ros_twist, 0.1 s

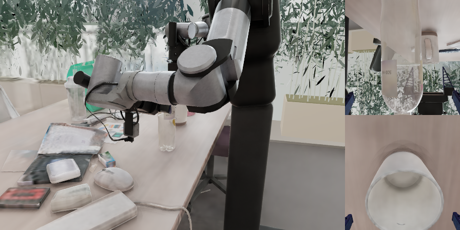R 269 -165 132, 0 0 -100, -100 0 0, 103. L 242 180 169, -14 -83 -53, 99 -17 0, 103. Camera -87 1016 450, 29 -90 -31, -95 -31 0

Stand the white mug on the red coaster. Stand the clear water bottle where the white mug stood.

right_twist: {linear: {x: -0.001, y: 0.004, z: -0.118}, angular: {x: 0.00, y: 0.00, z: 0.00}}
right_gripper: {position: 0.103}
left_twist: {linear: {x: -0.014, y: -0.096, z: -0.056}, angular: {x: 0.00, y: 0.00, z: 0.00}}
left_gripper: {position: 0.103}
